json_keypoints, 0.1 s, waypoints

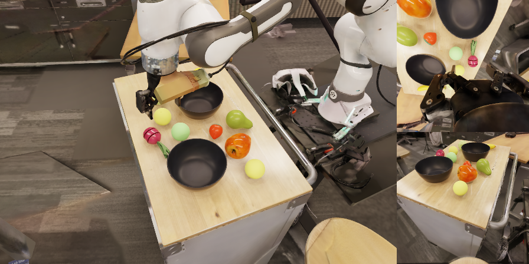R 711 -17 147, 1 -6 -100, 97 23 0, 87. Camera 843 557 728, -25 -60 -76, -92 38 0
{"arm": {"points": [709.8, -9.3, 266.8, 659.2, -29.3, 147.2, 763.4, -4.7, 147.0]}}

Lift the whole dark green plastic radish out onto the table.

{"arm": {"points": [705.6, -13.5, 275.9, 653.6, -26.5, 155.9, 757.3, 0.6, 155.8]}}
